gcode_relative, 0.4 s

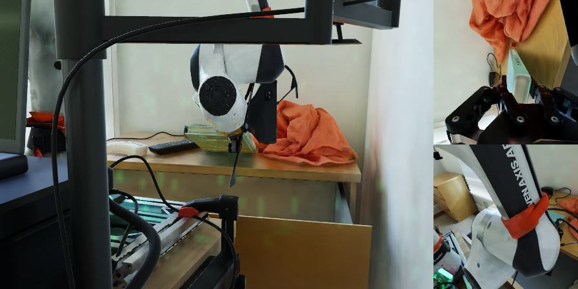R 412 -201 98, 93 17 -33, -32 -10 -94, 36. Camera -666 -543 280, 92 34 -19, 35 -94 1

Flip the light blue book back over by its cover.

G91 G1 X-5.9 Y-0.8 Z-32.5 A-0.3 B0.0 C0.1 S40.7
